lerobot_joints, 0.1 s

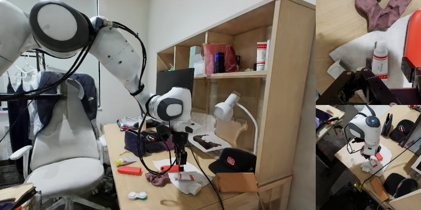R joints -3 38 1 -97 -2 136 28, 682 -31 64, 2 -1 -100, 47 88 0, 50. Camera 240 -503 426, 55 82 -14, 83 -56 2
{"j1.pos": -3.4, "j2.pos": 37.7, "j3.pos": 1.1, "j4.pos": -97.0, "j5.pos": -1.6, "j6.pos": 136.3, "j7.pos": 28.0, "grip.pos": 57}

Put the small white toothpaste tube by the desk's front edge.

{"j1.pos": -4.8, "j2.pos": 39.7, "j3.pos": 1.8, "j4.pos": -92.8, "j5.pos": -1.3, "j6.pos": 132.7, "j7.pos": 24.8, "grip.pos": 58}
